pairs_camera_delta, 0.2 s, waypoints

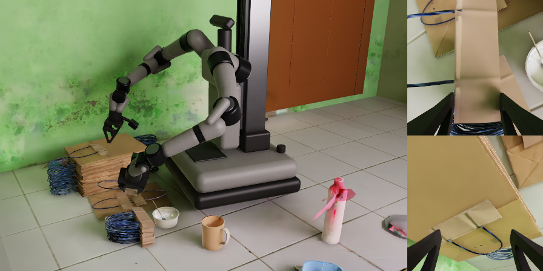R -418 9 1965, -24 89 38, -5 38 -92, 71. L -271 206 1625, -21 65 73, 98 18 12, 47. Base. Camera 921, 0 -94 -34

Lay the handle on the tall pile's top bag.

R: position x=+10 y=+3 z=-8 rotation rx=+1.4 ry=-5.2 rz=-1.6 grip=+1 | L: position x=-17 y=-20 z=+16 rotation rx=-1.7 ry=+4.4 rz=+2.5 grip=-5 | base forward=+0 left=+0 turn_left=+0.0
